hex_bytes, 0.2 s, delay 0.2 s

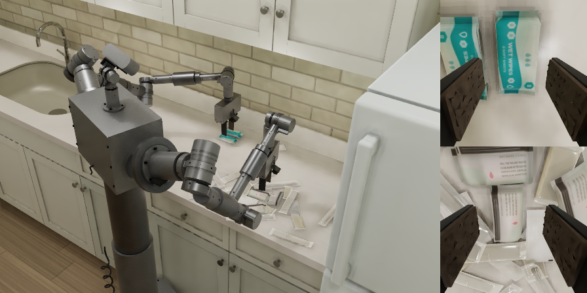R 175 1194 1491, -1 100 0, -42 0 -91, 50. L 35 1216 1912, 0 100 1, -57 1 -82, 47. Camera 1275, 0 56 83, 100 0 0

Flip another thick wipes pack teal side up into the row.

8137ED8A3800800800588800800800800800800653
